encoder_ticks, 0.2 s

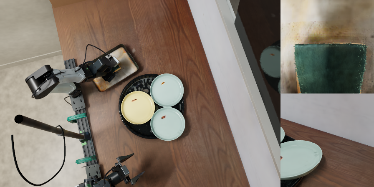R joints 1 0 1 -3 -17 -11, 236 -198 195, 96 29 -4, 29 -94 19, 91. L joints 16 66 11 0 -5 -6, 225 336 17, 52 25 -82, 43 -90 -1, 78. Camera 266 -142 1458, 5 20 -98, 97 -26 0
2056,2043,2058,2011,1854,1923,91,2234,2796,2172,2045,1997,1978,78

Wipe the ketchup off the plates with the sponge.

2056,2043,2058,2011,1854,1923,91,2237,2791,2168,2043,2004,1985,78
